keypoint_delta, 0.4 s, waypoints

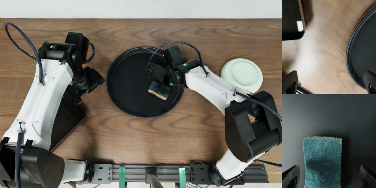R 80 728 296, -32 93 17, 45 -1 90, 67. L -188 609 218, 1 100 -2, 71 1 71, 76. Camera 787, 0 94 33, 100 0 0

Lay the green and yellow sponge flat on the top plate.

R498525494508502496505506488 L500500500503500503497500497
